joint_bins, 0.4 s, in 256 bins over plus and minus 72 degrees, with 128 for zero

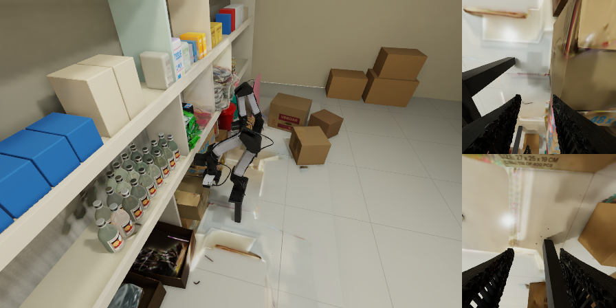R joints 32 112 14 7 0 23, 117 -300 200, -2 -2 -100, 16 -99 2, 72. L joints 5 69 34 -53 -1 -87, 163 387 359, 1 1 -100, 100 3 1, 50. Camera -180 1265 1370, 19 -75 -64, -97 -25 0

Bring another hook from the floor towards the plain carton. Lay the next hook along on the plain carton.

166 153 155 127 128 166 233 186 160 131 157 128 132 137
